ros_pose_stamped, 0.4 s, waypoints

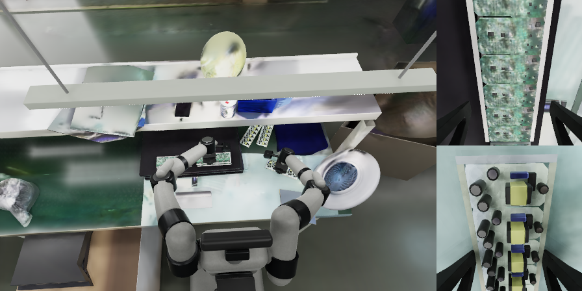R 474 -335 12, -1 -2 -100, 88 -48 0, 63. L 518 60 111, -1 -1 -100, -100 -1 1, 79. Camera -114 50 1323, 50 -3 -87, -7 -100 0
right_pose: {position: {x: 0.4741, y: -0.3345, z: 0.0120}, orientation: {x: 0.861, y: 0.509, z: -0.007, w: 0.006}}
right_gripper: {position: 0.0629}
left_pose: {position: {x: 0.5182, y: 0.0595, z: 0.1113}, orientation: {x: 0.710, y: -0.705, z: 0.002, w: 0.006}}
left_gripper: {position: 0.0786}

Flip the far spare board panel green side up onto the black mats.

right_pose: {position: {x: 0.4717, y: -0.3319, z: 0.0296}, orientation: {x: 0.860, y: 0.510, z: -0.007, w: 0.004}}
right_gripper: {position: 0.0584}
left_pose: {position: {x: 0.5095, y: 0.0645, z: 0.1255}, orientation: {x: 0.708, y: -0.705, z: 0.017, w: 0.024}}
left_gripper: {position: 0.0796}
